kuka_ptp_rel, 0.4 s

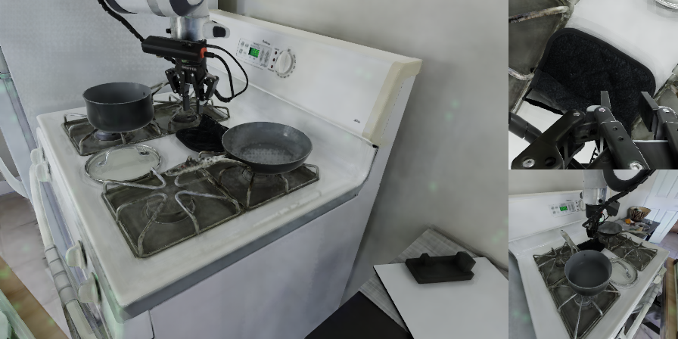R joints -27 18 41 -114 -15 129 4, 583 125 102, 0 0 -100, -30 95 1, 34. Camera 68 -461 420, 68 50 -55, 62 -78 6

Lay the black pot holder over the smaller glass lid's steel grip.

PTP_REL {A1 -3.50, A2 -1.90, A3 3.68, A4 -5.88, A5 -2.64, A6 6.04, A7 -26.34}
GRIP(33.6)
